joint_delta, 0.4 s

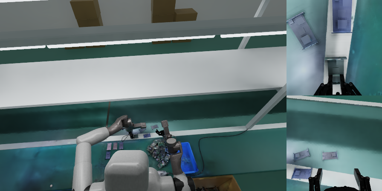R joints -7 13 1 -125 6 60 7, 471 -230 129, 81 13 -57, 16 -99 0, 70. L joints -82 13 105 -67 -37 51 -48, 483 23 22, 2 -12 -99, -99 -12 0, 15. Camera -121 -63 1201, 68 -3 -73, -7 -100 -3

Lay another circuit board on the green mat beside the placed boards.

L476506500481497518484485
